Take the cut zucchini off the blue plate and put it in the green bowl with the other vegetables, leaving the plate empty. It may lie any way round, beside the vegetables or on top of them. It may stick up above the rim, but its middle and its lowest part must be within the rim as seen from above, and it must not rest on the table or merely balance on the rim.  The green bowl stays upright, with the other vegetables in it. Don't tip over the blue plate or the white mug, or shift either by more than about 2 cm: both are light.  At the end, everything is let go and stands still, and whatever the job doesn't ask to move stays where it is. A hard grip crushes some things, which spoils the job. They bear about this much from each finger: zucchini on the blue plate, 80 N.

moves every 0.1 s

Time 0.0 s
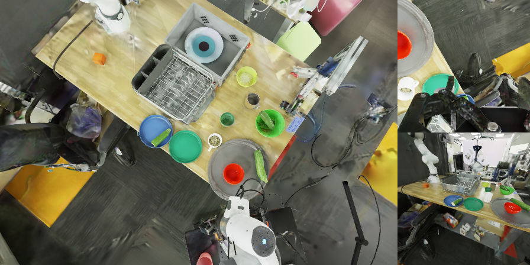C580 R513737216468595502419474448088e593659110

R496503505500502500467
R493506510500504499467
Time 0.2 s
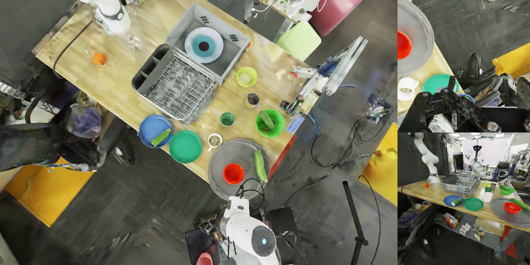C580 R513738216468595502419474448080e593659110

R483513523500509498470
R475520534499513497479
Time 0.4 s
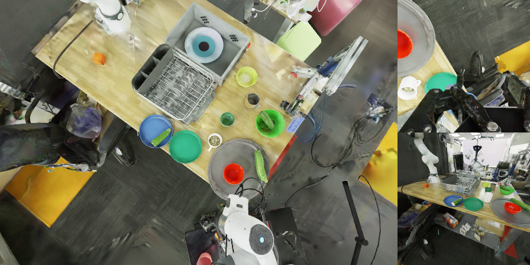C580 R512739219469595505416475451062e591657113

R464528546498518496488
R456532556497521495500
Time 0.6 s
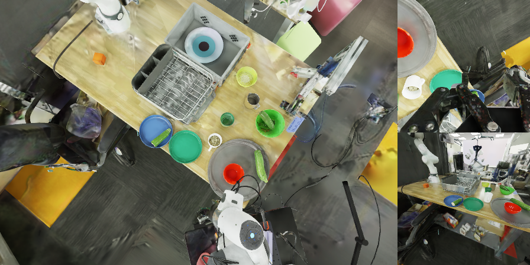C580 R507743225471595508412477459054e586652119

R451536564496524494500
R449539569495525494500
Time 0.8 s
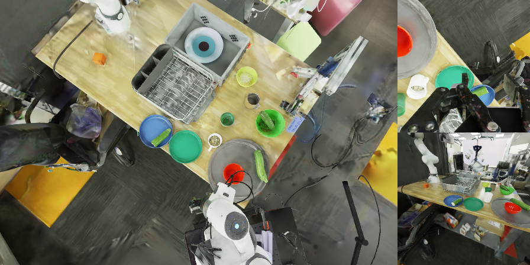C580 R501748232475596510407479470054e578648129

R448541572495526494500
R449542574495527494500
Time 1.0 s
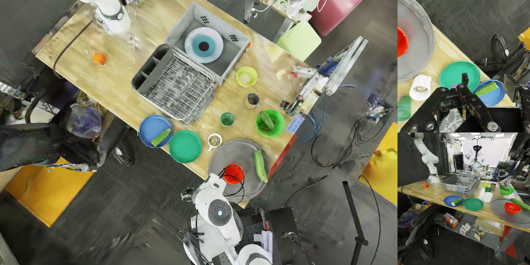C580 R494754241479597512403481483054e568645142

R448542574495527495500
R448542573495528495500
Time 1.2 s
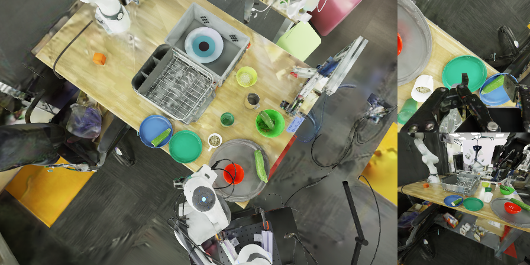C580 R488760251484598512401484497054e561645155

R448542573494528496500
R447543573494529496500
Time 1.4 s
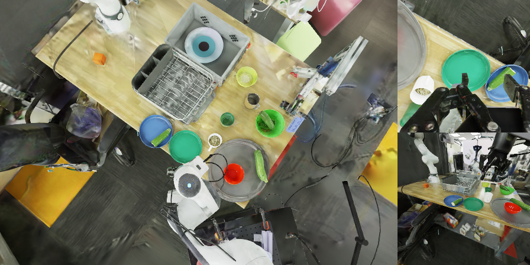C580 R483764257487598512401486508054e556646166

R448544572494529497500
R449546570494529496500
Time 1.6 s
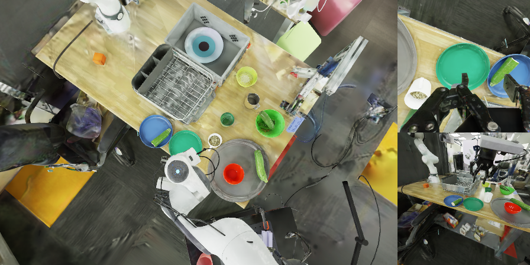C580 R474772269490599511404488526054e549653182

R451548568493528495500
R452549567493528495500
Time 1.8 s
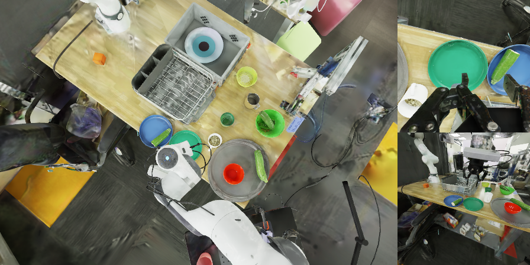C580 R468779278493599508409490540054e543661192

R455549565494527495500
R458549562495525495500
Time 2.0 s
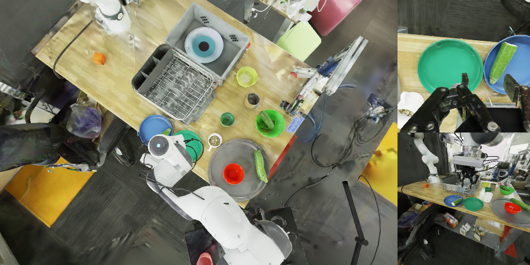C580 R462787286495600505415493552054e537670200

R464546555496523496500
R468544548496521496500
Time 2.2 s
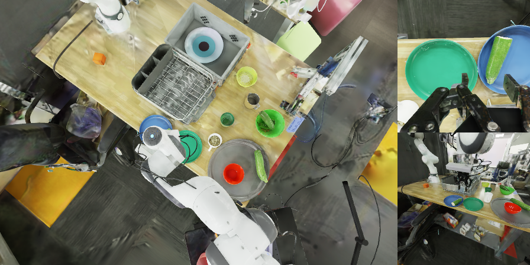C580 R457794292498600504421496561054e531680206

R475537538496518497500
R479531530497515498500
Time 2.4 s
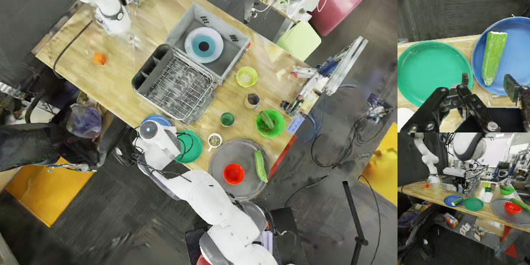C580 R454800297500600502426498568054e527690210

R484520521498511499500
R488512514498508500500
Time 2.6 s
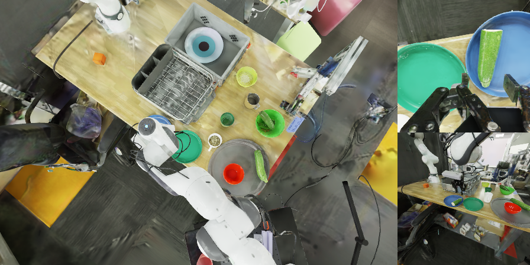C580 R453804300500600502430499571054e525696212

R491503508498505500500
R494498505498504500500
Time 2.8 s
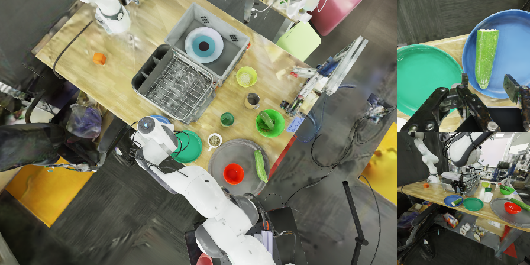C580 R452805301500600501431499572055e524699213

R496496503498503500500
R497496501
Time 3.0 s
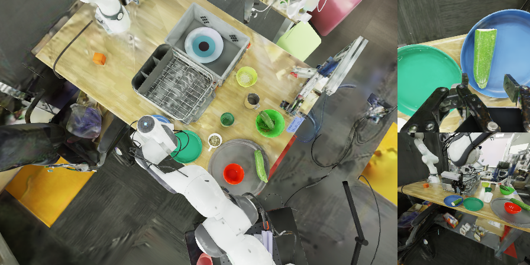C580 R451805302500600501431499573055e524699213

R498497500
R498498499
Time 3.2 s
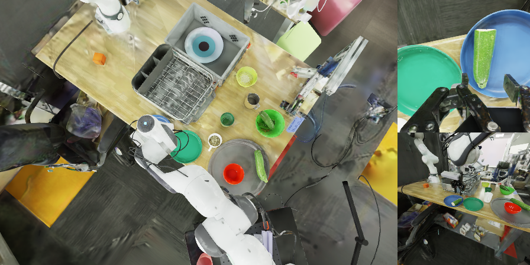C580 R451805302500600501432499573055e524700213

R498498499
hold
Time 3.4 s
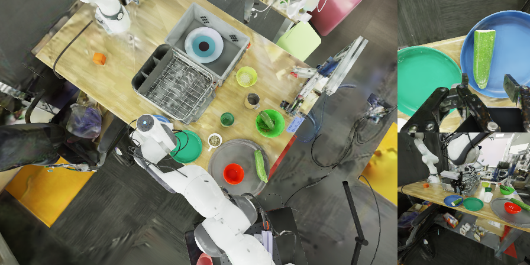C580 R451804302500600500432500574055e523700213

hold
hold
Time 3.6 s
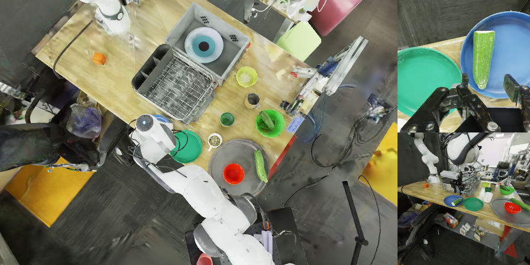C580 R450804302500600500433500574055e523701213

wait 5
R497508505501500500500
R493517510502499501500
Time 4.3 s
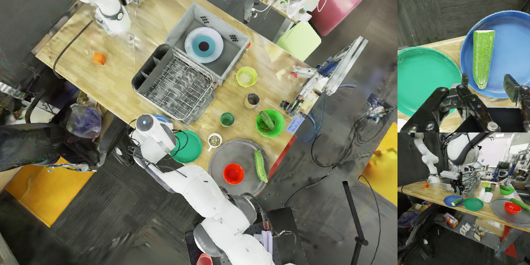C580 R450805302500600500433500574055e523701213

R492527511
R492535511
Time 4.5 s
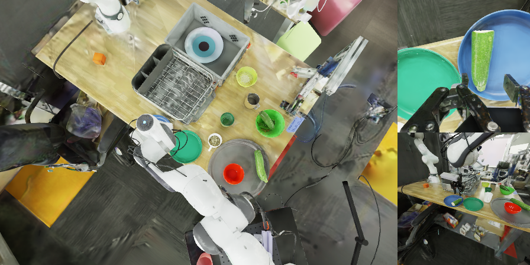C580 R450807303500600500433500574055e523704214

R493539510
R494538510502497501500
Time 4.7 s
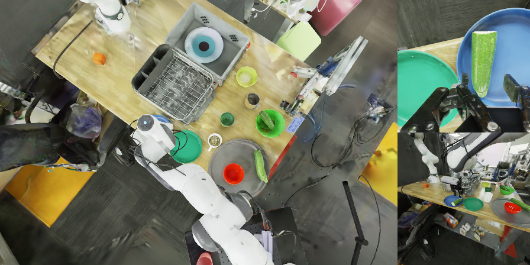C580 R450814303501600499433501574055e521709215

R494528509502497501500
R494523509503497502500
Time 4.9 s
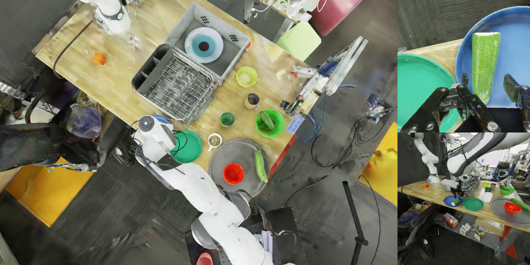C580 R450819303501600499433501574055e521713215

R494518509503497502500
R495516508503497502500
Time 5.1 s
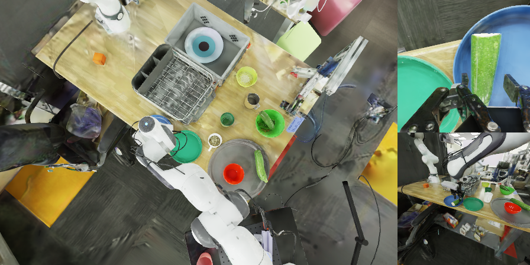C580 R449822303501600500433501574055e520716215

R496511507502497502500
R496510507502497501500
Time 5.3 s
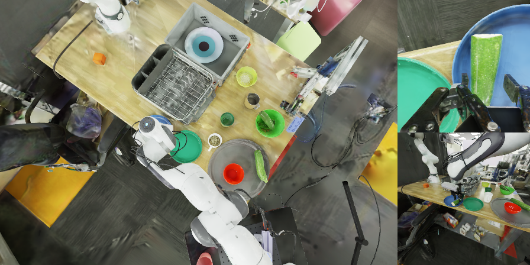C580 R449823304501600500433501574055e520717215

R497509507502497501500
R497510506502497501500
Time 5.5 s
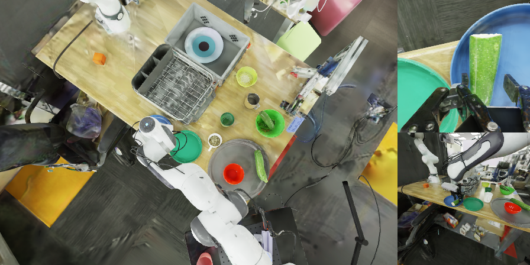C580 R449825304500600500433500574055e520719215

R498509505502497501500
R499508503501497501500
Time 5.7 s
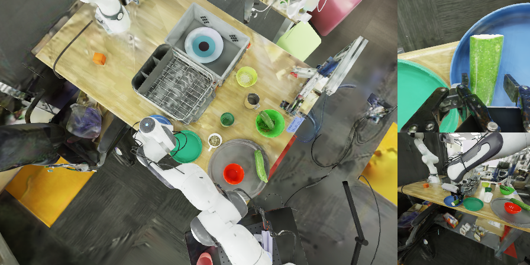C580 R449826304501600500433501574055e520720215

R501507501
R501505501500497501500
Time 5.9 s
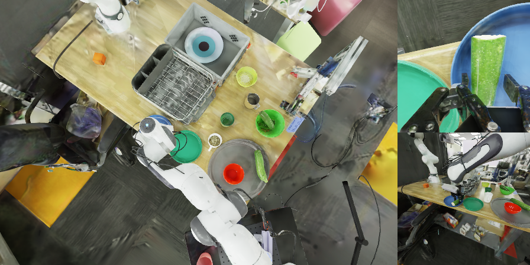C580 R449827304501600500433501574055e520720215

R500504502e500502500
R500503502
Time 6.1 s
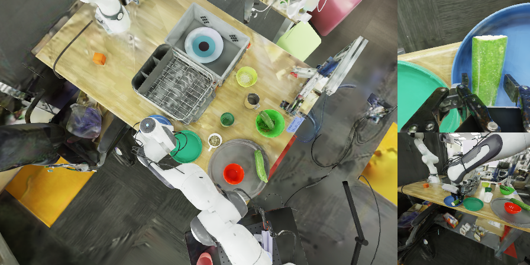C580 R449827303501600499433501574055e520721215

R500502503
R499501503
